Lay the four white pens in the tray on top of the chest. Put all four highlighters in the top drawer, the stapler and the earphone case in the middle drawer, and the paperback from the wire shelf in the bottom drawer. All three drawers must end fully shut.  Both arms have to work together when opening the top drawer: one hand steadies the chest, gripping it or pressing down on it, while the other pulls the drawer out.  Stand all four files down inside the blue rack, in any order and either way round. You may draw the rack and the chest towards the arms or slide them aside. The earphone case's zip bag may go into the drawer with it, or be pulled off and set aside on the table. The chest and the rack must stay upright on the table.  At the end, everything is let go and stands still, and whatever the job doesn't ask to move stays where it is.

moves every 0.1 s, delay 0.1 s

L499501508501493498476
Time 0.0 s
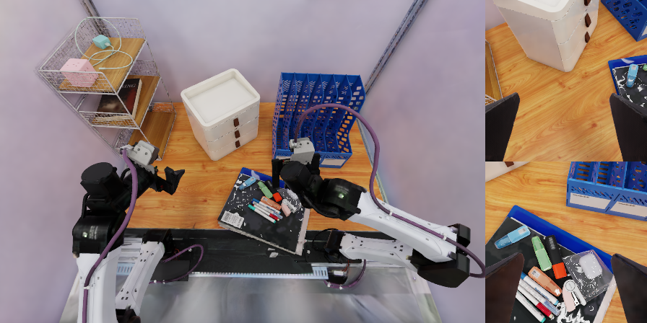C560 R536659335489547587599498514091 L446636329544524586587512452090

L499502516502486497476
L504506521503483495482
L504503525505480494500
L503503532506473492500
L506504537506470490500
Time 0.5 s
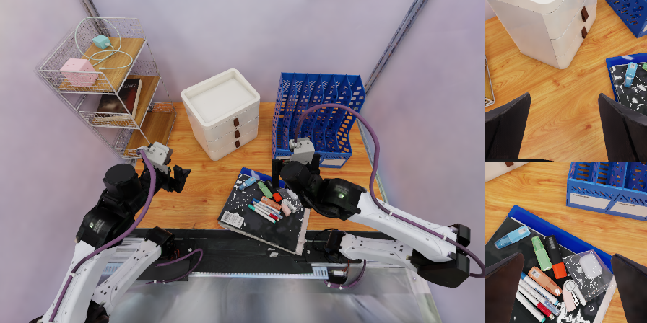C560 R536659335489547587599498514091 L451642332540527588589511456067

L514511541505468489500
L518516543504466487500
L519520543504465487500
L521521541505466487500
L521522538505467488500
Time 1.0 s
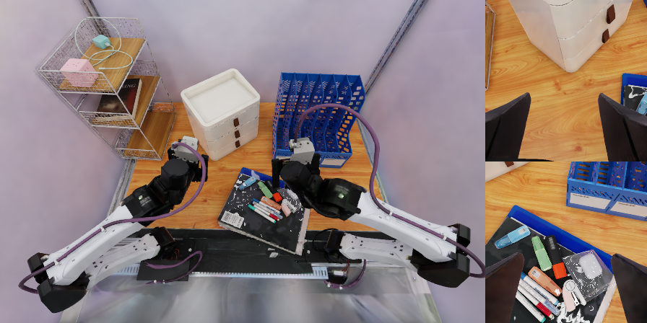C560 R536659335489547587599498514091 L462658347509532594599510487067

L521523536505468489500
L520524533504469490500
L520518533506469490500
L522512532507470490500
L520513530506471492500
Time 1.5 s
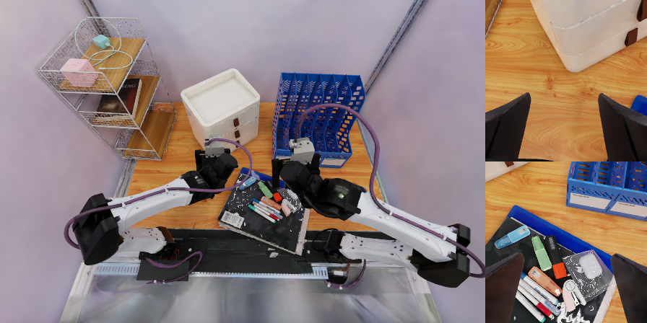C560 R536659335489547587599498514091 L470676359480536591598512516067

L517516526504472495500
L513518522503472498500
L514515524504474498500
L514512526504476499500
L506504533506483498500
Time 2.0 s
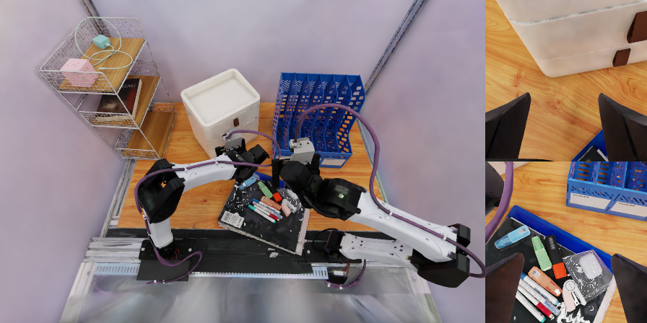C560 R536659335489547587599498514091 L482687371456538581589507545067

L499497538507489498500
L483490535506493500500
L480484536507495500500
L487482532507498500500
L493482528506501500500
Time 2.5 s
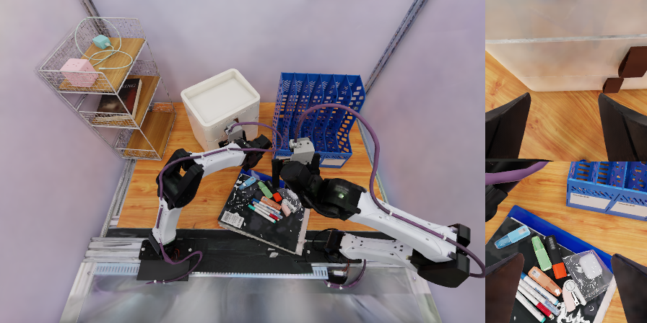C560 R536659335489547587599498514091 L481691384448537577583501556067

L491482523506506501500
L486482519506510501500
L477482515504513501500
L473471519506514499500
L470466523507514498500
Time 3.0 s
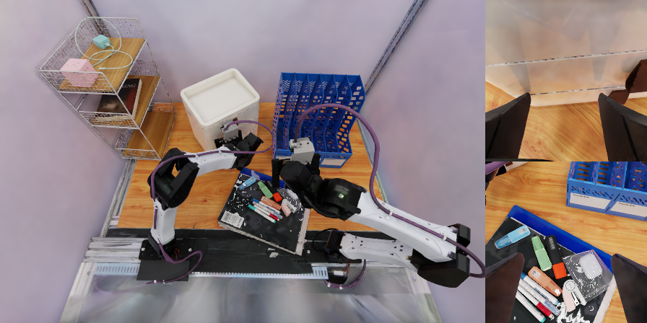C560 R536659335489547587599498514091 L475694387456538582589504546067

L468469524507515499500
L471472523507516500500
L474475522506517500500
L477476523506517499500
L478476523506517499500
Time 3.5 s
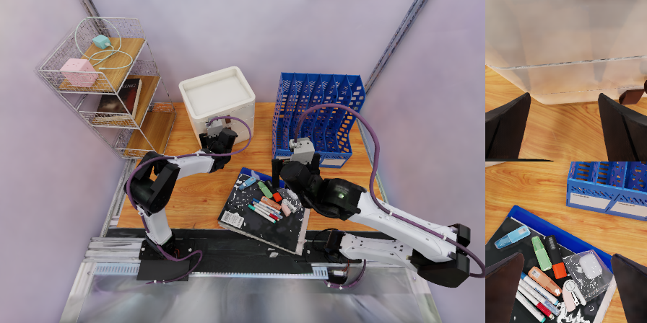C560 R536659335489547587599498514091 L463694392468539586594505533067

L479476524506518499500
L480476524506518499500
L481475526507519498500
L483474526507519498500
L484473527508519498500
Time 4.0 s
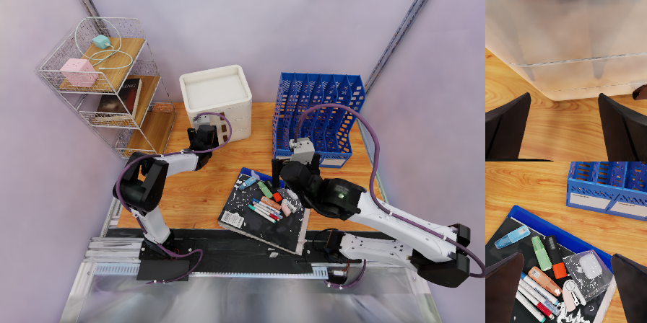C560 R536659335489547587599498514091 L453695398483543589599505516067

L486473527509519498500
R487493515502496501460 L490474526508518498500
R474485530504492503460 L490476526508516498500
R461480550505489503460 L491476528508514498500
R451471562507486505460 L491475531508512498500
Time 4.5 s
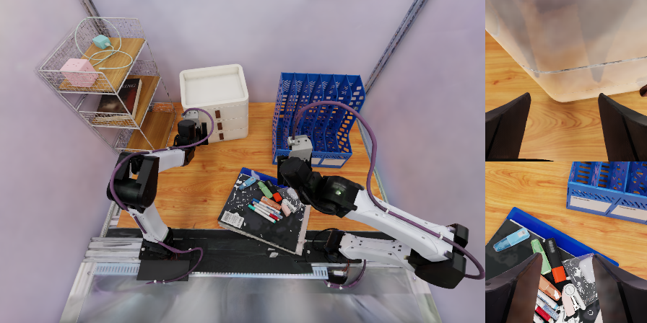C560 R533660341488549587599496516048 L444695404501543590600502498067

R445466569508484506461 L494475527508508499500
R444464569508484506477 L498476521508506499500
R445461568508484506500 L503476515508504499500
R445462567508484506500 L504476514508504499500
R447466567507484505500 L502473506511503500500
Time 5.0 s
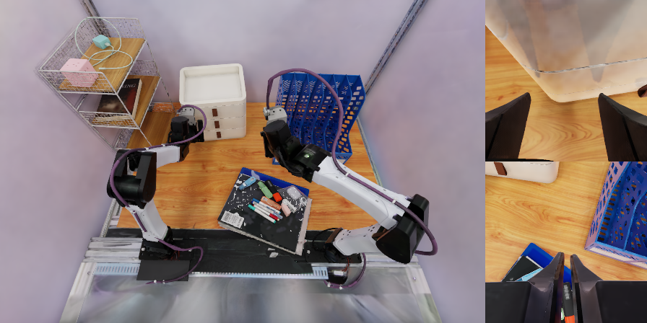C560 R516655367477548585596496528008 L442695407506543590600500494067

R450469566506484505500 L501469498514502499500
R451469564506485504500 L502468484515501499476
R453470561506485504500 L504469468513500499476
R458474553505487503500 L519452471514499500483
R464478546503488502500 L533435481516499500500
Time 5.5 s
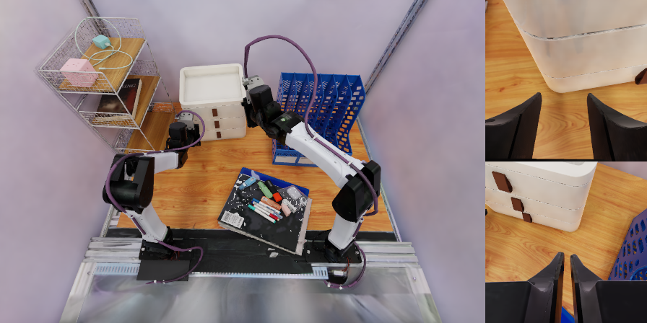C560 R499649394463544582591498541008 L442693399506538592600501493043

R470478540504490502500 L545425491518500499500
R473475536505492503500 L544428493516500498500
R483481521504494503500 L524447498512498498500
R491486509503496502500 L508462501508496498500
R498492499501497500500 L497477500505496498500
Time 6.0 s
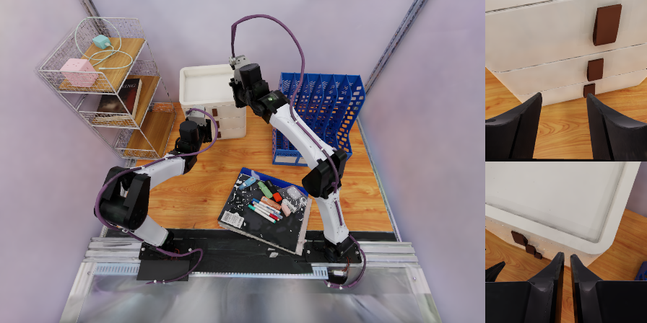C560 R490645407457539581588500547008 L458675397511524597599503488043

R499489498502498501500 L496482500503496498500
R499487500503498501500 L497482500504497498500
R498486500504498502500 L498482500504498498500
R498486501504498502500 L499481501504498497500
R499487501503499502500 L499484501503499498500
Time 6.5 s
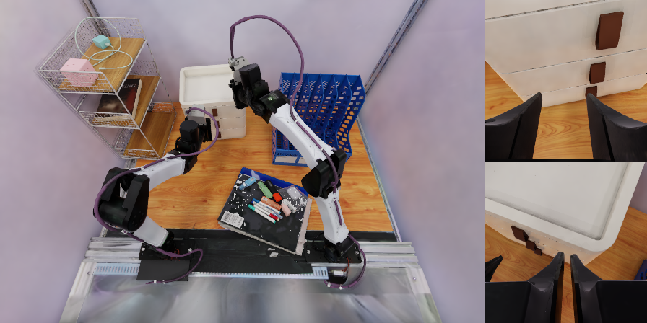C560 R490646407456541580587499549008 L457673397508523597600503491043

R499487501503500502500 L501489501
R500488501503500502500
R500495501 L500504499
L500506499
L500504500
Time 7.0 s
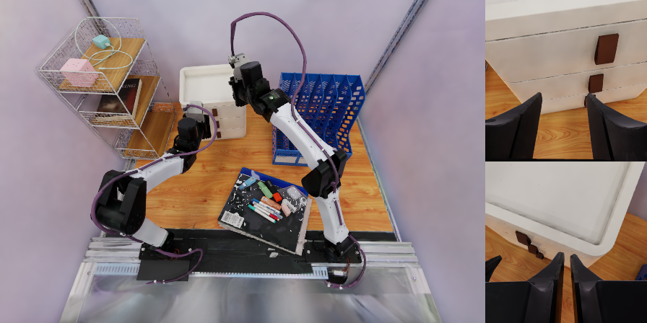C560 R489642407454538580587499550008 L457669398507520598600502492043

L501504500
L501504500
L501503500
R501502499 L500503500
R501503499 L501503500
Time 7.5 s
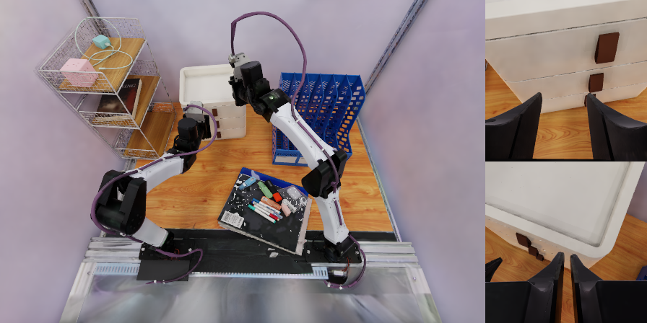C560 R489642407454538581587499550008 L457669398507520598600502492043

L501503500
L501503500
R501496499 L500503500
R501495499 L500503500
R500495499 L500503500
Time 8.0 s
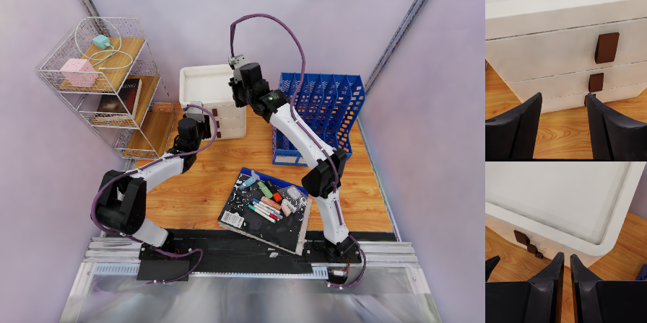C560 R489644407455539580587499550008 L457669398507520598600502492043

R505494511505502503500 L509503503499493500500
R510493523509504506500 L517504507498486500500
R516502530509505506500 L531501512499482500500
R520508533508506505500 L538496515500481500500
R514509524506504503500 L523494518501485500500
R506509513504502502500 L508494521501490500500
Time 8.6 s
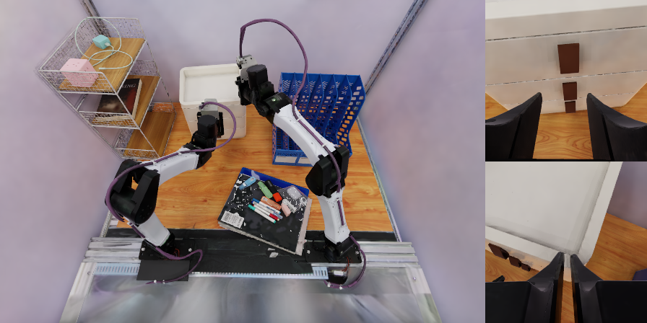C560 R495647416458533585590500544008 L470669402498520598600503501043

R499507505503500501500 L493497520500493500500
R496506500 L489498521500494500500
R496506498 L490499515500496500500
R497510497500499500500 L493500509500497500500
R497510497 L495501503499498500460
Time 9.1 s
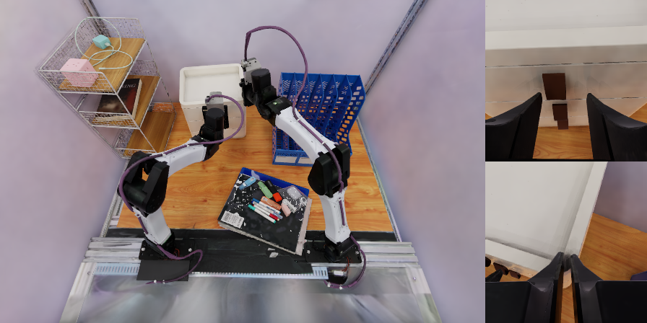C560 R498651418460530586591500542008 L471668408493519598600502507043

R497510497 L497500502499498500460
R497510497498499498500 L497500502499498500471
R497510497497499498500 L501499502500500500482
R497510497497499498500 L501500502500500500481
R497510497497499498500 L501500502500500500481
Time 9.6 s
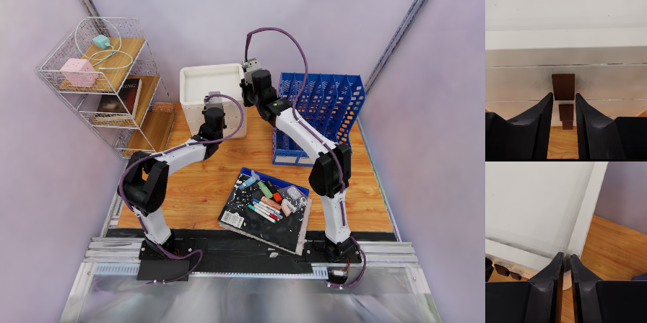C560 R498651419460529587591500542008 L469668408490520598600503509020

R497510497497499498500 L501500502
R497509497497499498500
R497509497497499498500
R497509497
R497509498
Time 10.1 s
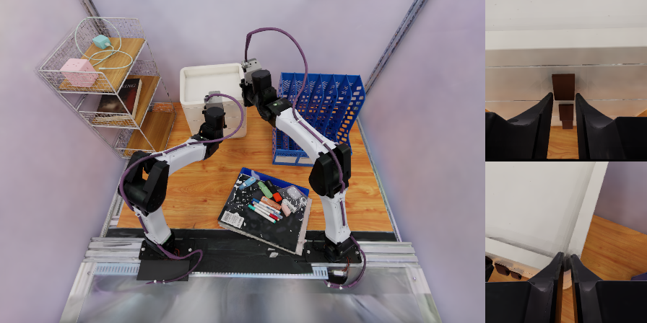C560 R498651418459529587590499543008 L469668409490520597599502510020

R497508498
R498508498
R498508499
R499507501
R499507501
R500507501
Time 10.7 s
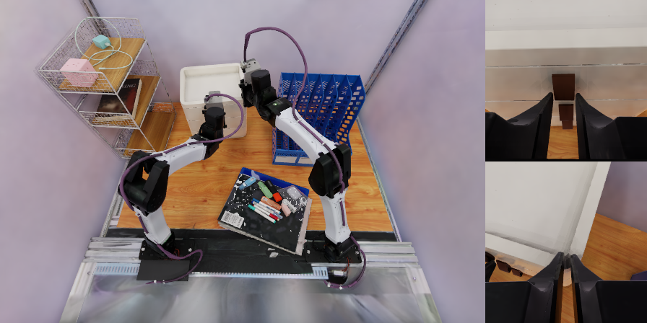C560 R497651417459531586590499543008 L469668409490520597599502510020

R500507501
R500506502
R500506502
R500506502
R500506502
R500506502
R500506501
R500505501
R500506501
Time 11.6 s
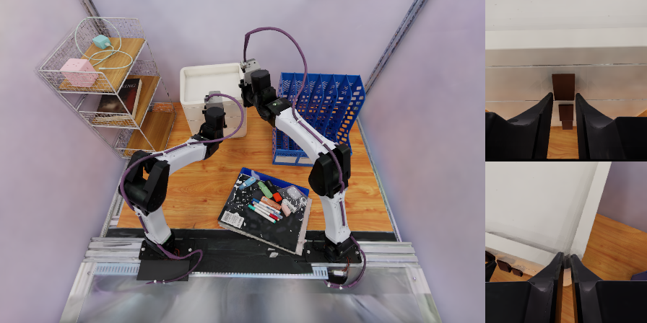C560 R497651418459530586590499543008 L470668409490519598599502510020

R500505501
R500505500
R500505500
R500505500
R501505500
R501508500 L500499486
R501511499 L500499473500499500490
R501511499 L500500456
R501511499 L501501441
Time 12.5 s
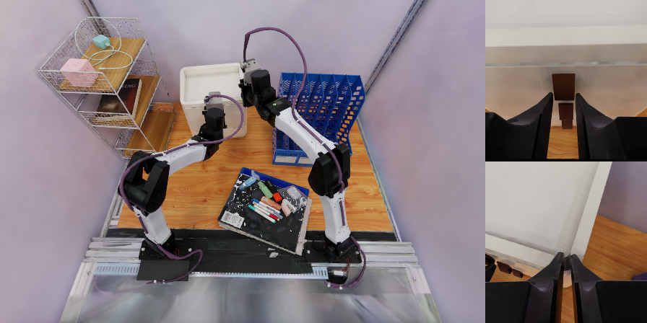C560 R497651418459529586590499543008 L470668406490518598600502509020

R501511498 L501501433
R502511498 L501501432498498501490
R502511497 L500501437498498501490
R502511497497501499500 L499500443498498501490
R502511497497501498500 L500499451
